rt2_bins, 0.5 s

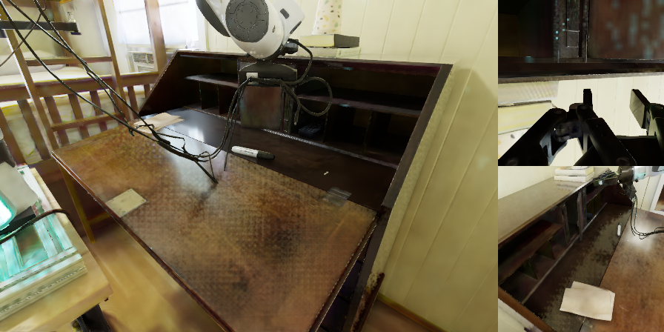R 675 -195 263, 86 48 -18, -49 87 -2, 39. Camera 60 -665 299, 65 60 -47, 68 -73 0

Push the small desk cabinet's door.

0 116 162 98 114 154 136 254
